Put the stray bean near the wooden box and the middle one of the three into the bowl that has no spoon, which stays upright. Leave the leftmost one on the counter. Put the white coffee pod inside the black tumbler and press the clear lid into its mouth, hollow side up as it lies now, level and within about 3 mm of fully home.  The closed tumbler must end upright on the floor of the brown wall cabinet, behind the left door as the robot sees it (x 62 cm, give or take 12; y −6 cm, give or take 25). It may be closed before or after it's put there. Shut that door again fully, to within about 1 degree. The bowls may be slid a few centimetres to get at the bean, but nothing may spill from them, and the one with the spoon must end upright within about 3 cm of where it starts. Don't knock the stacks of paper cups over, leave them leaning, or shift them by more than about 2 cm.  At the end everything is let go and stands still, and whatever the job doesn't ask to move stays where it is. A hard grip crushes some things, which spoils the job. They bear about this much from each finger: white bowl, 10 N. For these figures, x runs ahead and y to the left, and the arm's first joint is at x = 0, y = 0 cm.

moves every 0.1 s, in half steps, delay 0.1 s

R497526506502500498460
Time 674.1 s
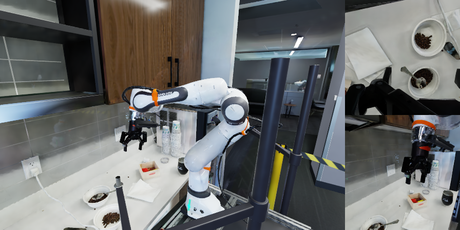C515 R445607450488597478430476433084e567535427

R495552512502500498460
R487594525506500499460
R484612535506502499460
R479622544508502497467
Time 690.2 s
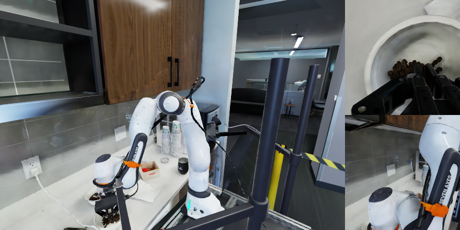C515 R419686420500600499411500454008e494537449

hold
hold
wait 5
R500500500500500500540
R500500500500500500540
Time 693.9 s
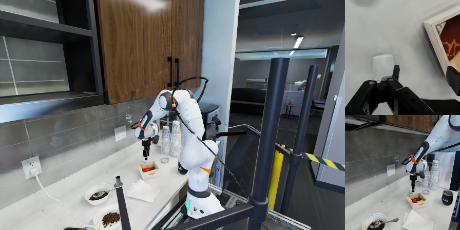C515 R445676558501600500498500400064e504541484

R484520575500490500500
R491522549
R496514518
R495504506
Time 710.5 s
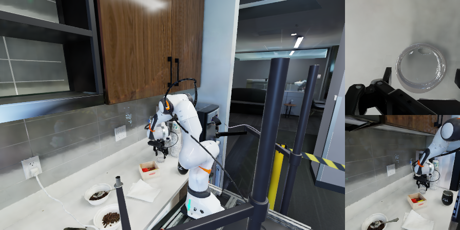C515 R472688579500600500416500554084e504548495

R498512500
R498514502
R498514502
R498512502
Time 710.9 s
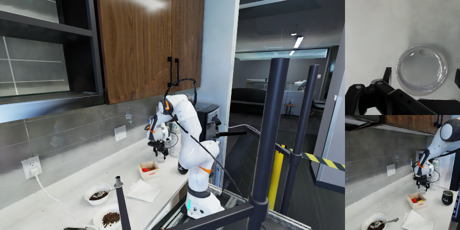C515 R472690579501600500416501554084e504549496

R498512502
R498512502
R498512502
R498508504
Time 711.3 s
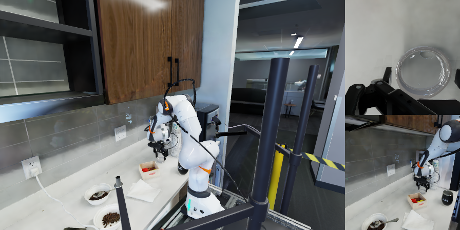C515 R472692579501600500416501554084e503550497

R498502502
hold
hold
hold
hold
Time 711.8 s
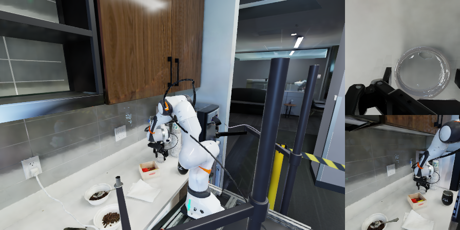C515 R472693579500600500416500554084e503550497

hold
hold
hold
R500500502500500500460
R500500502500500500460
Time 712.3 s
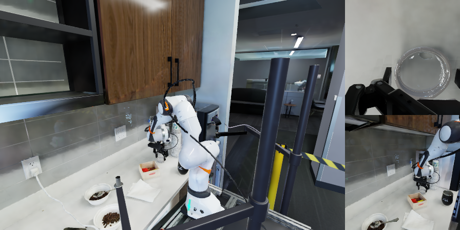C515 R472693579500600499416500554083e503550497

R500500502500500500460
R500500500500500500460
R500500500500500500460
R500500500500500500460
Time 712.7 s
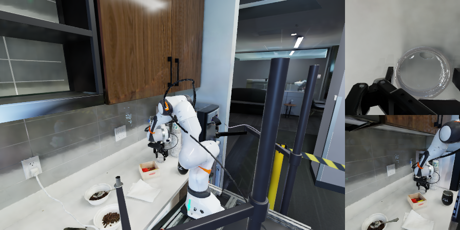C515 R472693580500600500416500554079e503550497

R500482498
R502462496
R513422487
R522396478
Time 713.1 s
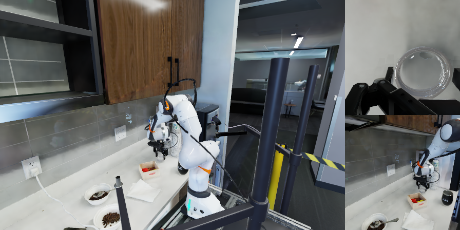C515 R472688580499600500416500554079e505548495

R536390461
R547402450
R565426436
R576438427
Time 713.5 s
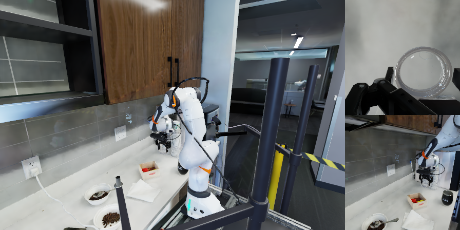C515 R479668572499600499416500554079e515536481

R587458414
R594472407
R598490403
R596496405
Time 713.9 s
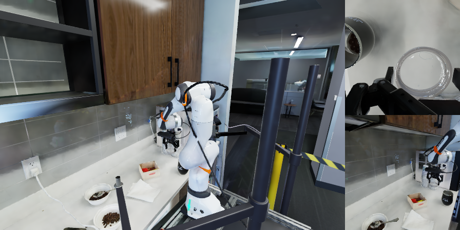C515 R500659553500600499416500554079e533527462

R591498411
R587498416
R563498438
R543500454
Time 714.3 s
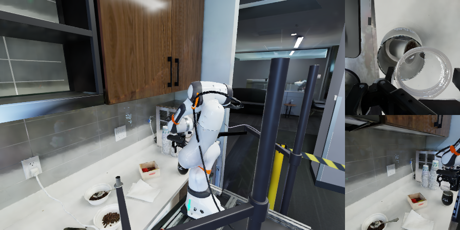C515 R515659538500600500416500554079e545526447

R516498481
R507500493
hold
hold
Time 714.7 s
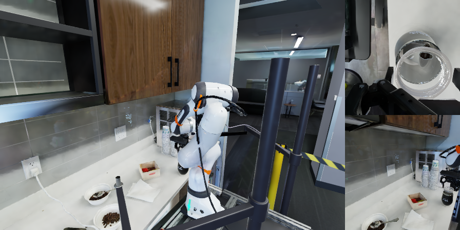C515 R519659534500600500416500554079e548527441

hold
R498506498
R500512498
R500514500
R500514500
R498514500
R498512500
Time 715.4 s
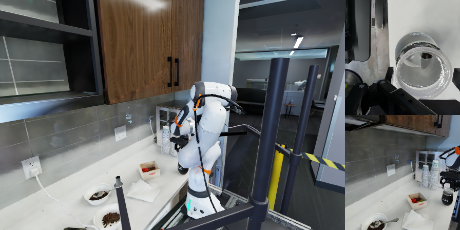C515 R519662534500600499416500554079e547527443

R500514500
R500514500
R500514500
R498512502
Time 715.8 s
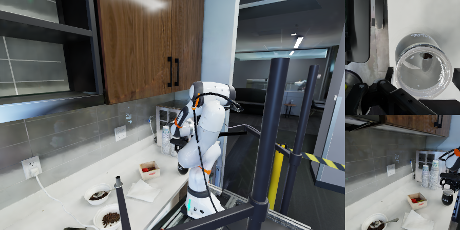C515 R519664534500600499416500554079e546526445

R498514500
R498512500
R498512500
R498510500
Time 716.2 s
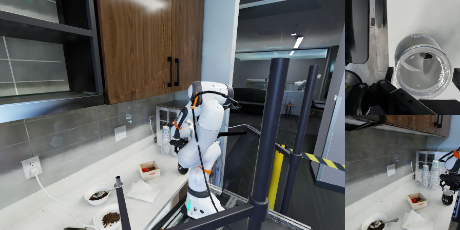C515 R519667534500600500416500554079e544526448

R500512500
R500512500
R498512500
R498510500
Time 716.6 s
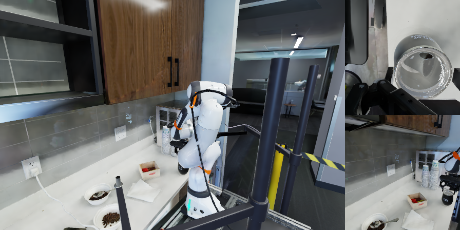C515 R519668534500600500416500554079e544526449

R500500500
hold
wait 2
R500500500500500500514
R500500500500500500505
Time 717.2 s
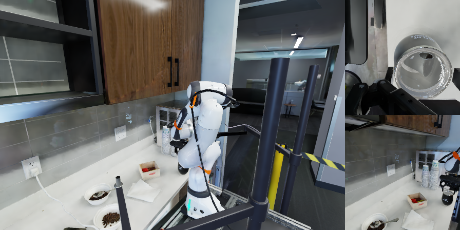C515 R519668534500600500416500554079e544526449

R500480500500500500505
R500462500
R495422510506492503500
R492400519512484503500
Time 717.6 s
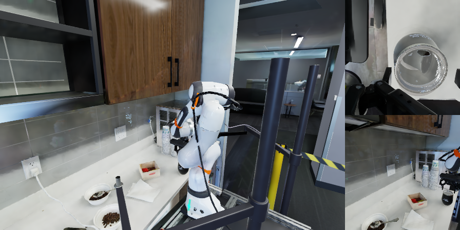C515 R519663535499600501415499553084e547527444

R491376527518478506500
R491366529521474508500
R493358529523474510500
R492358523521474510500
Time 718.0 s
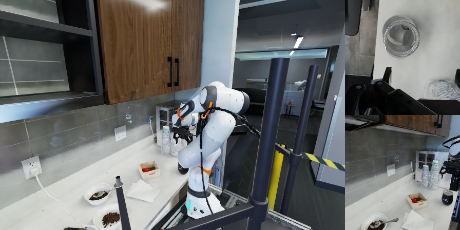C515 R516637541492599514408488537084e557532426

R494358521519472510500
R496358522521472510500
R500358520521472510500
R500358516521470510500
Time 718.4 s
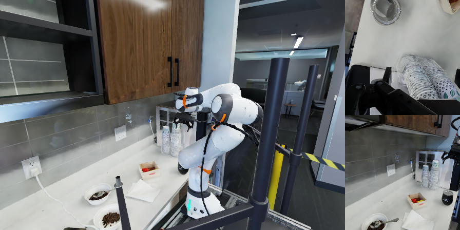C515 R515607546481594528404476514084e567540415

R502358516519470510500
R504356517521470510500
R507356515521468510500
R507356513521468510500
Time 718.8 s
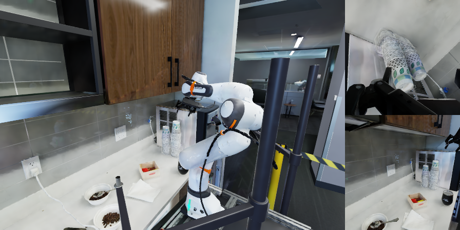C515 R516573550465586538406469484084e575545415

R509358515519468510500
R509356515519470508500
R510356517521468506500
R510354517522468504500
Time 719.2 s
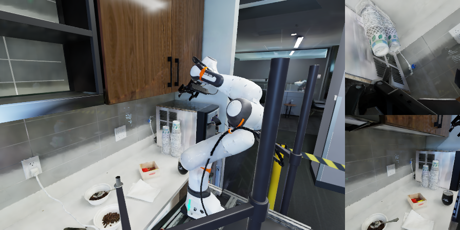C515 R518547552452578541414467461084e581546421

R508356519522468504500
R508354519524470504500
R504354520526470503500
R500354522528470501500
